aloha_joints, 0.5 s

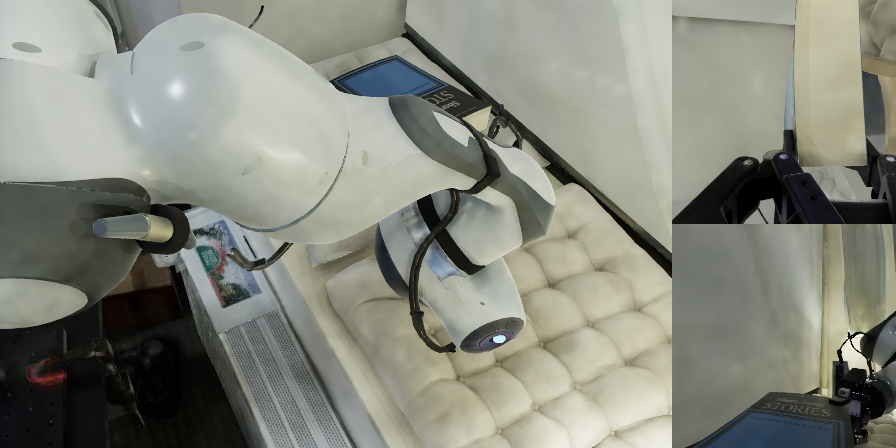R joints -20 54 22 -92 78 110 123, 683 225 140, 14 98 -12, 3 -12 -99, 43. Camera 385 -372 692, 20 64 -74, 96 -29 0
[-0.351, 0.951, 0.389, -1.613, 1.354, 1.921, 2.155, 0.42]

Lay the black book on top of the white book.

[-0.370, 0.960, 0.392, -1.589, 1.350, 1.882, 2.157, 0.03]
